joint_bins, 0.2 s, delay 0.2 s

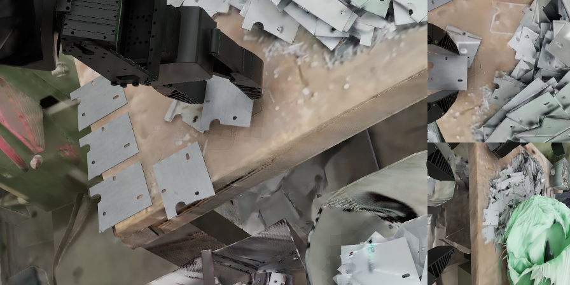R joints 22 -15 -15 -159 -40 78 -15, 374 -235 117, 81 11 -58, 13 -99 0, 94. L joints -80 6 -83 -42 129 67 55, 541 24 26, 12 -3 -99, -29 -96 -1, 57. Camera 72 -243 702, 49 34 -80, -12 -88 -45

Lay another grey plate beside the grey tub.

128 128 128 128 128 128 128 255 139 130 135 107 138 91 153 123
